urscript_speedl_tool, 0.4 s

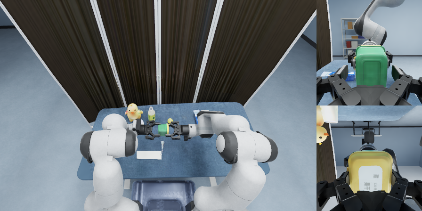R 44 927 529, -100 0 1, -1 0 -100, 70. L -5 924 533, 100 -3 -3, -3 0 -100, 85. Camera 1168, -1 77 63, 100 2 0

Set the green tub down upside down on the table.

speedl(in_tool([0.000, 0.000, 0.000, 0.00, 0.00, 0.00]), a=5) # right
rq_move(164) # right
speedl(in_tool([0.000, 0.000, 0.017, 0.00, -0.01, 0.01]), a=5) # left
rq_move(12) # left
